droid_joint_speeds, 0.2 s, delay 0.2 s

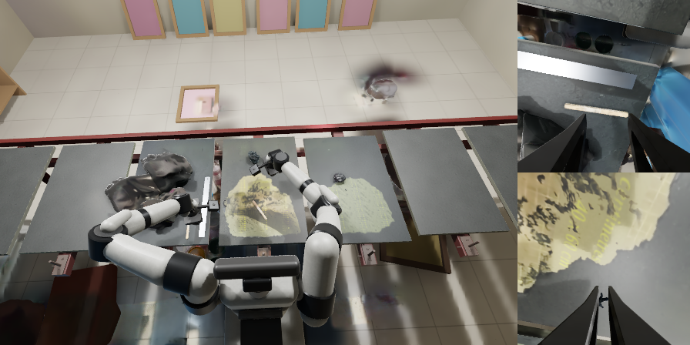R joints -44 13 -44 -67 -43 13 -81, 562 -74 56, 2 0 -100, 94 34 2, 9. L joints -82 64 -102 -111 24 38 -38, 322 265 102, 0 0 -100, -98 -19 0, 39. Camera -131 -14 1196, 53 1 -85, -3 -100 -2

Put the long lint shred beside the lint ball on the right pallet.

[0.08, 0.72, 0.07, -0.29, 0.29, -0.37, 0.14, 0.98, 0.00, 0.00, 0.00, 0.00, 0.00, 0.00, 0.00, 0.56]
